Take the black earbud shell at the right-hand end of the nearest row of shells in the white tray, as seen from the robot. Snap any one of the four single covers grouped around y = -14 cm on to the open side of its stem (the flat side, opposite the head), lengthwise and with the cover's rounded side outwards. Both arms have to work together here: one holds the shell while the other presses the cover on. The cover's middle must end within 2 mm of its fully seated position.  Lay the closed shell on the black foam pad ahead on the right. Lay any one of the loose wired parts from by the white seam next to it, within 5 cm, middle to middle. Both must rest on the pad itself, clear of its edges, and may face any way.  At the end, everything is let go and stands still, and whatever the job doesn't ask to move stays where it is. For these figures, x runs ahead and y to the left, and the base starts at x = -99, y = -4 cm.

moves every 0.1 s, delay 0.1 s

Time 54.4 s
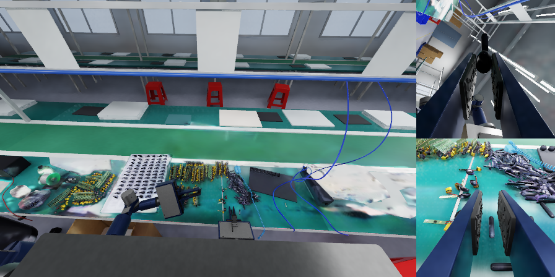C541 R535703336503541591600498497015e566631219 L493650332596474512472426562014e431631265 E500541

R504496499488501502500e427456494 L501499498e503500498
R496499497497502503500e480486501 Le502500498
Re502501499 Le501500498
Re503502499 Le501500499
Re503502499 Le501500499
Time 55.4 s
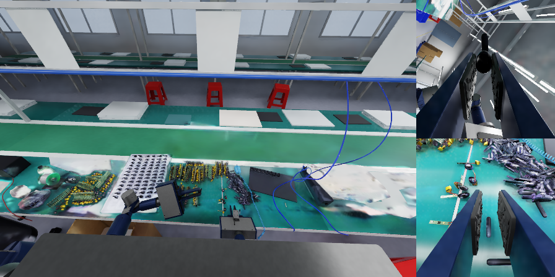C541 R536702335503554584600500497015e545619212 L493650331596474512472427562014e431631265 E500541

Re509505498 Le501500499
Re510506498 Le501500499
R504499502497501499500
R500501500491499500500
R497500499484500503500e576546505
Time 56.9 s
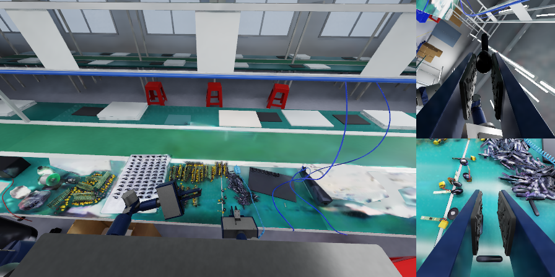C542 R539704331503556583600497498015e538614211 L495652327596474512472427563014e431631262 E500541

R501498501
hold
hold
hold
hold
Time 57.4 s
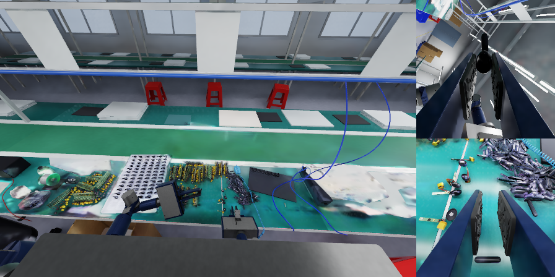C542 R540703331504556583600497498015e539615211 L495651327596474512472427562014e432631261 E500541

Re512503499
hold
Re510502499 Le496493503
Re510502500 Le496493503
R500498501
hold
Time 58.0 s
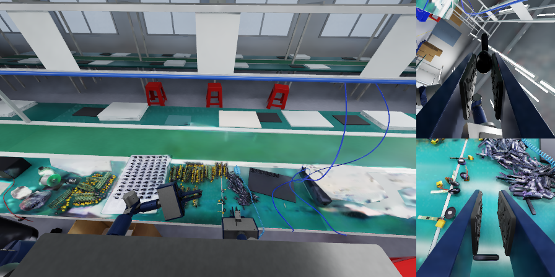C542 R540705330504556583600497498015e541617210 L495653326596474511473427563014e431632262 E500541

L500502500
hold
hold
hold
hold
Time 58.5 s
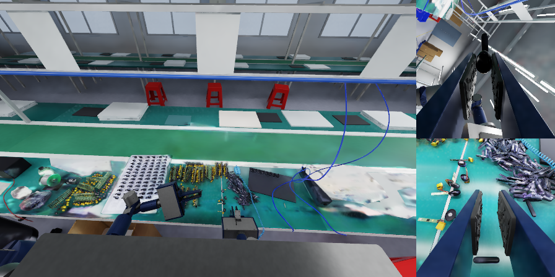C542 R540705331504556583600497498015e542617210 L495653327596474511473427563014e431631262 E500541

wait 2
Re510502498
hold
Re509502499 Le497495502
Re509502499 Le497495502
hold
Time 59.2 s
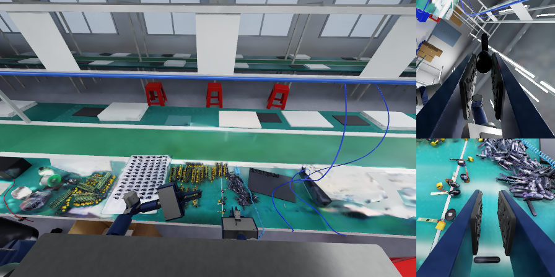C542 R540706331504556583600497497015e543618210 L495654327596474511473427563014e430631263 E500541

hold
hold
hold
hold
hold
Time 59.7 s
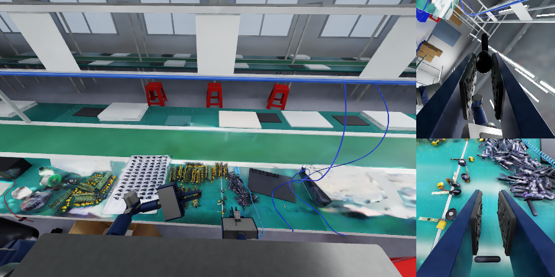C542 R540707331503556583600497498015e545620210 L495655327596474512472427563014e430632263 E500541

hold
hold
R500499500500502500500
R500499500500504501500
R499500500500508501500
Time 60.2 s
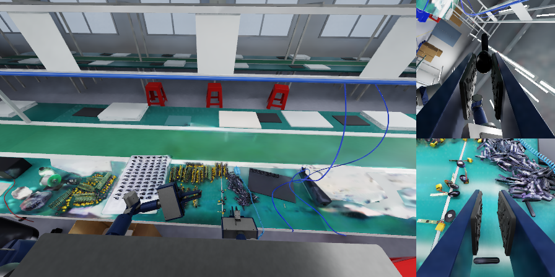C542 R540706331505556583600497496015e546621210 L495655327596474512472427563014e430632263 E500541

R500499500500512500500
R498497501501513500500
R500498500500515501500
R500497501500514501500
R501498500501513500500
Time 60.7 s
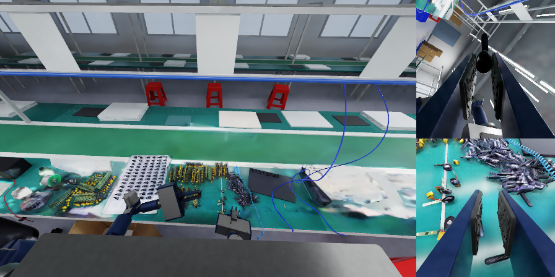C542 R540707331523557579596499473015e550625216 L495655327596474512472427563014e430632263 E500541

R500498500501510500500
R500498500500509500500
R500498500500506500500
R501498501501503500500
hold
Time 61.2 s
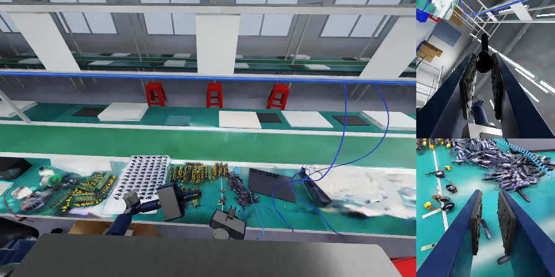C542 R539706332534556575591500458015e546624224 L495655327596474512472427563014e430632263 E500541

hold
R501499499
R501499499
hold
hold
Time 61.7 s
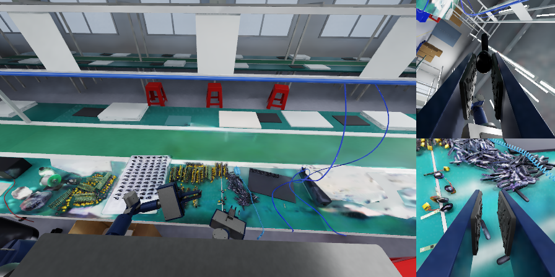C542 R539706332535556575590500457015e547624224 L495655327596474512472427563014e430632263 E500541

hold
Re511507503
Re523515508
Re527516513
Re529516517
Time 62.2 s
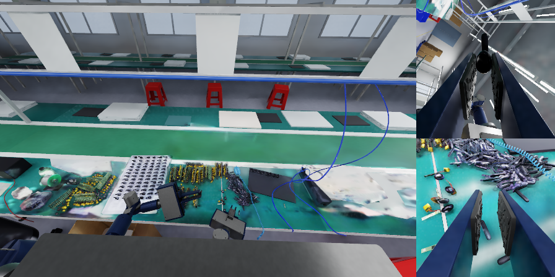C542 R539706332535556575590501457015e552627226 L495655327596474512472427563014e430632263 E500541

Re531516522
Re533515527
R504503497e534513532
R506503496e533510536
R507503497e530506539
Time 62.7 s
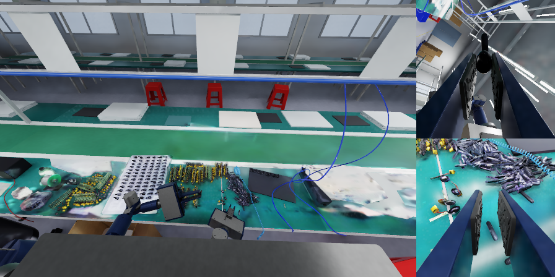C542 R537705332534556576590503457015e563633235 L495655327596474512472427563014e430632263 E500541

R508504496498500498500e527502543
R510503498499500497500e524499546
R511503498499500497500e512500519
R512503499499501497500e511498520
R507503497e506499512
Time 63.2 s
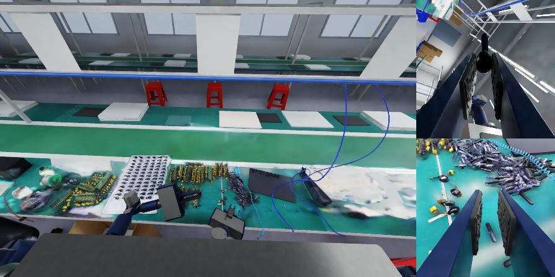C542 R539705332535556575590502457015e570634245 L495655327596474512472427563014e430632263 E500541

R504503497e507498515
R500503496e503500503
R499502497e503499508
R500503495e501500499
Re502499505
